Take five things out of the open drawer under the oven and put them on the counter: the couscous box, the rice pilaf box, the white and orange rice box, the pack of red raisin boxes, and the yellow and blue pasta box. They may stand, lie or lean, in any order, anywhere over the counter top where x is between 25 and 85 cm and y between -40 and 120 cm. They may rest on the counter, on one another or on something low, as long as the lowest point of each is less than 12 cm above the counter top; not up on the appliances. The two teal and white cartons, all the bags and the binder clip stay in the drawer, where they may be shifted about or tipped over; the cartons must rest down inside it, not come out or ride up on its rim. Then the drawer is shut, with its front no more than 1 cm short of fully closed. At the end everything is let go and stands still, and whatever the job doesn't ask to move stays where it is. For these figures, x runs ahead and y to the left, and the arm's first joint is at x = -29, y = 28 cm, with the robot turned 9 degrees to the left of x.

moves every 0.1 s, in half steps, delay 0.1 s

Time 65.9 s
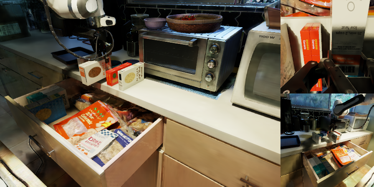C529 R453581480504600507423499564044e401481370

R571520579494498500490
R564522573492500500490
R558520565492500500490
R551520552492500498490
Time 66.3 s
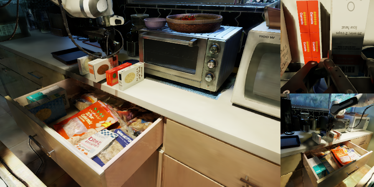C529 R460581489503600507423498564044e407489378

R544524542492500498490
R538528534490498497490
R532530526490498497490
R529528523491500495490
